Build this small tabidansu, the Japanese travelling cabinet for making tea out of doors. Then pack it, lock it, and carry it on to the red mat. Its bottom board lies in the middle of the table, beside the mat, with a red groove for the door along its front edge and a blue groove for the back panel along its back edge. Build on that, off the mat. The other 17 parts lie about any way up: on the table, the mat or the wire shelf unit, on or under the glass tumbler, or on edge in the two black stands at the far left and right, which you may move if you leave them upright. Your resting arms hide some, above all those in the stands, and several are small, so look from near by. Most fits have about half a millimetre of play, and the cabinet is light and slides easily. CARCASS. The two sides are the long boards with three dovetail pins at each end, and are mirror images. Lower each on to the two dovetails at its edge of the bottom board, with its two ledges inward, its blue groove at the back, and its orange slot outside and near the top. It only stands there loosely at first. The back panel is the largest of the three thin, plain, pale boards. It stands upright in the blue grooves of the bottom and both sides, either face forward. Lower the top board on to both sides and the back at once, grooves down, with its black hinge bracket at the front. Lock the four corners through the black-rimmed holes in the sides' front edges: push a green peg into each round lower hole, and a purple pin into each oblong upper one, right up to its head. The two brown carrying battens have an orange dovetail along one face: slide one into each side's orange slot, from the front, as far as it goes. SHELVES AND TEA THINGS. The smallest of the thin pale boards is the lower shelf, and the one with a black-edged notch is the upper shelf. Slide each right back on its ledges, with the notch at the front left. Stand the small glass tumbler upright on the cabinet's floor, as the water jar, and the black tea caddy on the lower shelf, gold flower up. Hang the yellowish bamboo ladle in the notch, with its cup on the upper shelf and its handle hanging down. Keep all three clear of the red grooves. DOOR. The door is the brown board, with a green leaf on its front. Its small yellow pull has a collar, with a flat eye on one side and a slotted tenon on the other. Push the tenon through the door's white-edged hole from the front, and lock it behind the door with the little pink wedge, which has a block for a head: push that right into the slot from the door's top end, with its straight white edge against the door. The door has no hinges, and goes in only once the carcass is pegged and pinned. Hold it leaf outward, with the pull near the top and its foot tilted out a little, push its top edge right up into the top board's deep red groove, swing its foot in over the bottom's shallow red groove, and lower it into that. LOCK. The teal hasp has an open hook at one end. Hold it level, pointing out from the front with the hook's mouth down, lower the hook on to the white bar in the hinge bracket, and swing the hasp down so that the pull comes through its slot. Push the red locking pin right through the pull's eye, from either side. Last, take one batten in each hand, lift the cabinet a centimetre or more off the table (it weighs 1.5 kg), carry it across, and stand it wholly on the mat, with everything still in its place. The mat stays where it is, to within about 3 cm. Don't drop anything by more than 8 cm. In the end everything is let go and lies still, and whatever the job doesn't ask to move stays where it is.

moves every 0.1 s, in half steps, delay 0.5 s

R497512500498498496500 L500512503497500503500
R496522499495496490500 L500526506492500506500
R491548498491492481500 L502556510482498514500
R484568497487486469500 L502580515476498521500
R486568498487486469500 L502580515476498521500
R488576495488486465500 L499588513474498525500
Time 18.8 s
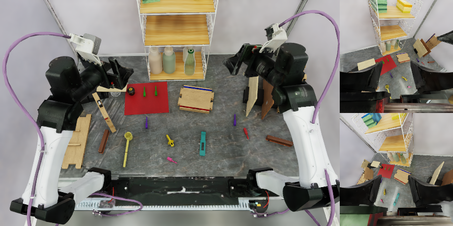C560 R551640385456523587588534535084 L458632372549515586587480454084

R493580493488486462500 L496590510473498527500
R492572490490486464500 L495580506477500525500
R494574489490482461500 L494588503474500528500
R495578487488480460500 L493594496472502531500
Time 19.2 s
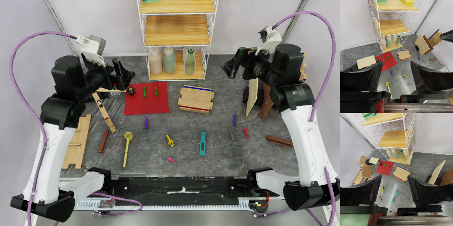C560 R549646384454532583588528538084 L459641373547526584588481456084

R498570487490482464500 L494578495477502528500
R496572483490480461500 L492584490475504531500
R498574479489476458500 L488588486473504532500
R498560482491480465500 L489572488477504528500
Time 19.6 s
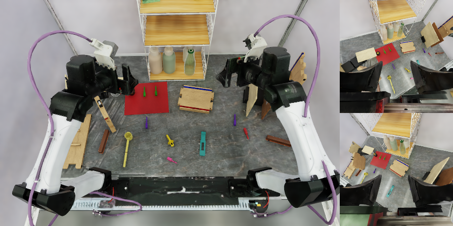C560 R547657383453544577588518543084 L459653375543542580590485459084

R502568477488476462500 L486578482475506531500
R503572473488474460500 L482582478473506535500
R502558477491478468500 L486564479479506529500
R503562473488474465500 L483572474475508534500
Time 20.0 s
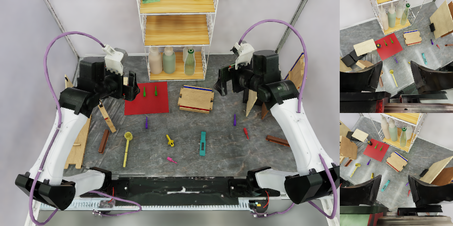C560 R545667380454556569586506551084 L459665374538557572591491459084

R506562470488470462500 L479572470473510535500
R505570464487464458500 L473580462468512541500
R506576457485460457500 L470584456465514544500
R508556467488470465500 L473560465475510534500
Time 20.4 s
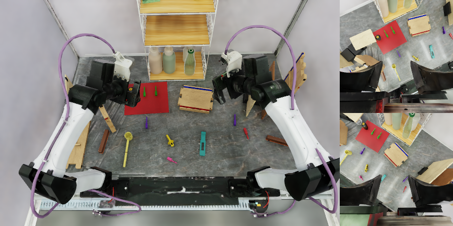C560 R544676377456567560579497561084 L458676372531571563590498457084

R511548467489470468500 L473550465477512531500
R510542468490470469500 L473540467479510529500
R510542468490472472500 L474540469480512528500
R510542468489472474500 L479534473481510524500
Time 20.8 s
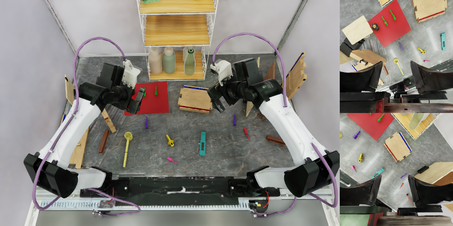C560 R544685372460577550568489572084 L456687368522583551588506453084

R511536473490476475500 L480524477485508519500
R510530477492478479500 L486514482489506515500
R509526478492480482500 L489512485492506512500
R509524478492482482500 L491510486493504510500
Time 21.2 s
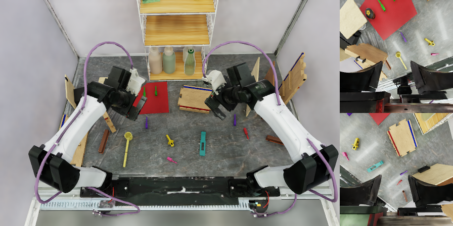C560 R544691368464584541556485581084 L453693364514590541585511448084

R508520483494486486500 L489510488493504510500
R508520480492486485500 L491508489495504509500
R509520481492486485500 L491508489495504509500
R508518483492488488500 L492508490495502509500
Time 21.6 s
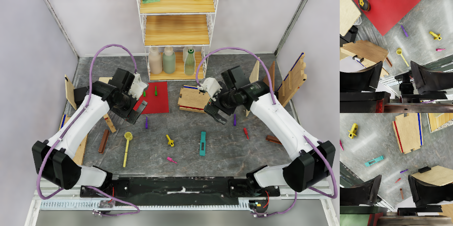C560 R545695366467588535547483587084 L452696362510593537583513445084

R506516484494490489500 L494506489496502507500
R506512487495494493500 L494506492495502506500
R505510488495494493500 L495504493
R507508490497496494500 L497502497
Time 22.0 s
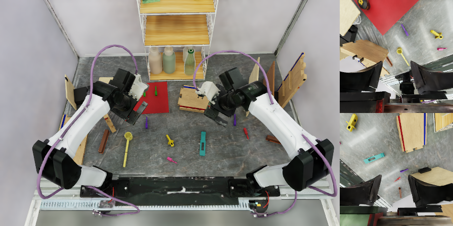C560 R545696364470590532541482589084 L451696362509593536582514445084

R505506491497496494500
R505506491497496494500
R504504493497496494500
R503504494
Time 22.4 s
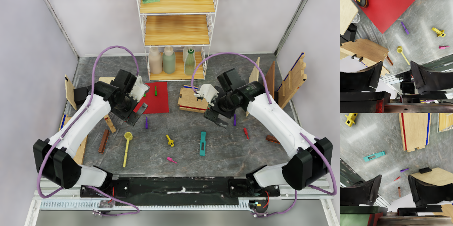C560 R546698363471591530539483591084 L451697361506594534581515444084

R503502497
hold
hold
hold
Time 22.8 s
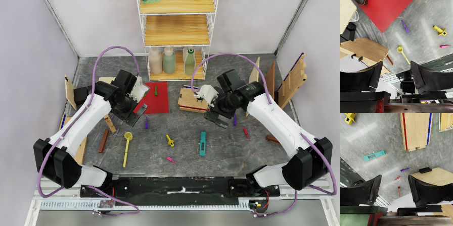C560 R546698363472592529537483591084 L450698360506594533581515443084

hold
hold
L497492503501496499500
L493488505503494500500
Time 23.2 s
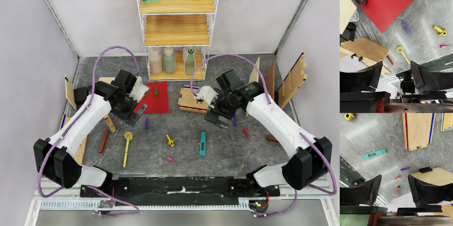C560 R546699362473592528536483592084 L450698360506594533581515443084

L485472508503484500500
L476458511506476500500
L464438519507462501500
L449430521507450501500
L440432518506442503500
L436438514504438501500
L434454507504436501500
L432464506506436503500
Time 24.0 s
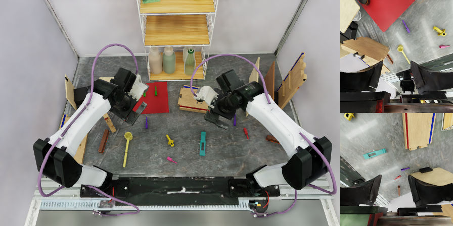C560 R546699362473592527536483592084 L449693362504593535584516448084

L432478503507436504500
L432486506509436502500
L432494506511436502500
L432498509513436504500
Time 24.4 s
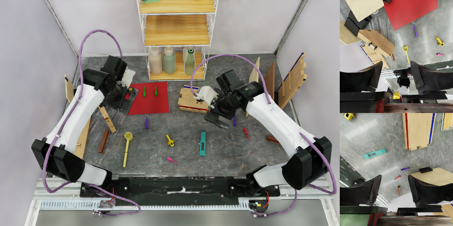C560 R546699362473592527536483592084 L441684366494592538594518472084

L431504508514436505500
L432510506517436505500
L431518505517436505500
L431520505519436506500
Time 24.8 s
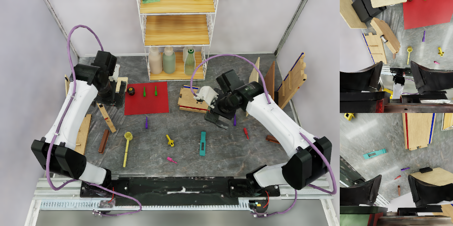C560 R546699362473592527536483592084 L432682367482591537598520500084

L430516506523436507500
L428512505526436507500
L426512501527436509500
L426510498529436510500
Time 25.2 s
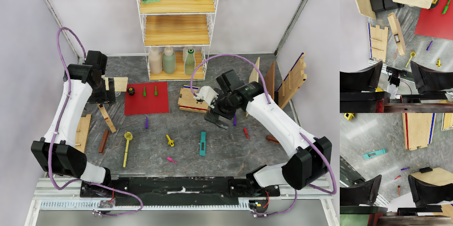C560 R546699362473592527536483592084 L423684367470590532594521527084

L426512495530436511500
L426516492529436513500
L426524489530438514500
L424528488530438514500
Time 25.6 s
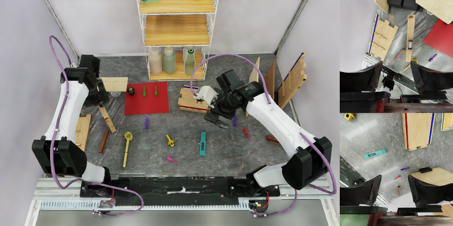C560 R546698362473592528536483592084 L413689366460588526582522553084

L426538487531438517500
L424542488532438518500
L443526494528454517500
L446530494528456517500
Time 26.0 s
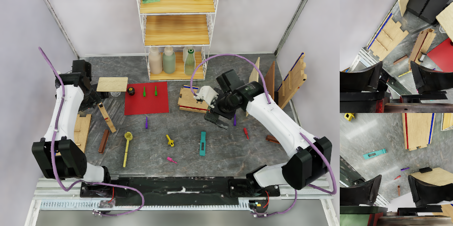C560 R546698362473592528536483592084 L404694364450584520563520575084

L445536496529458518500
L447540490525460517500
L446548488525460517500
L447542495526462519500
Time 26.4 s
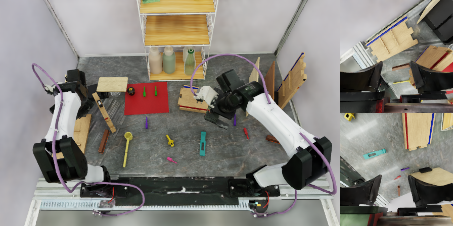C560 R546698362473592528536483592084 L396703360442581511541517589084

L450542495525464517500
L456530498521470516500
L462524500518474516500
L465522500515476513500
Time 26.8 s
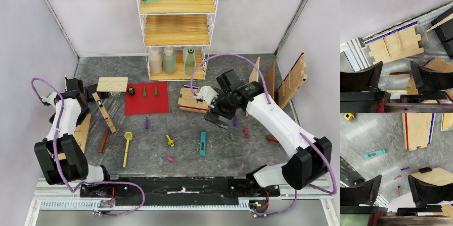C560 R546698362473592528536483592084 L391711357438578507526513596084

L469522496512478514500
L470518494511480512500
L471514493509482511500
L474510493509484511500
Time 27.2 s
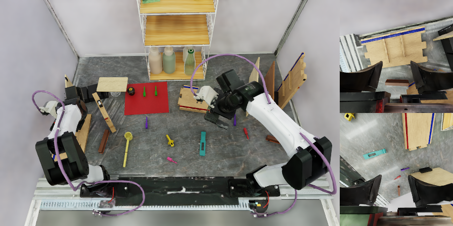C560 R546698362473592528536483592084 L387718356434575504514507599084

L474510493508484510500
L476512491506484511500
L476512491505484510500
L478506491505486510500
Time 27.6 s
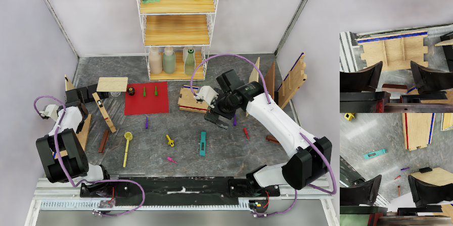C560 R546698362473592528536483592084 L385722356433574503508504600084

L481500491505488510500
L483498492503490508500
L484498491503492508500
L484496491503492508500
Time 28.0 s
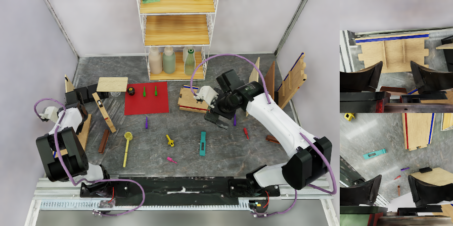C560 R546698362473592528536483592084 L383724356432573502505502600084

L487498491502492507500
L490494496503494506500
L494494500
L497496500
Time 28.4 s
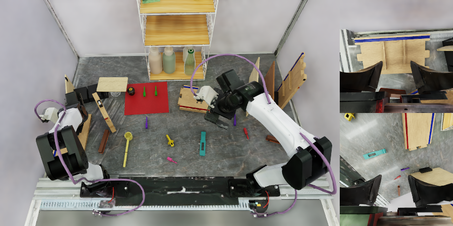C560 R546698362473592528536483592084 L383725356431572501503502600084

hold
hold
hold
L500502500
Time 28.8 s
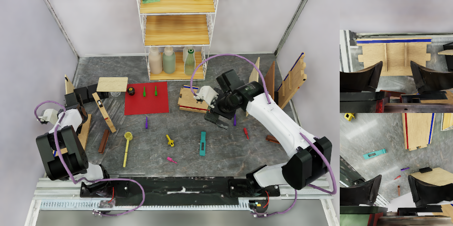C560 R546698362473592528536483592084 L381725354429570499500501600084

L497506497
L491514498500500500500
L487520496501498501500
L489516501
L492518503
L493520505
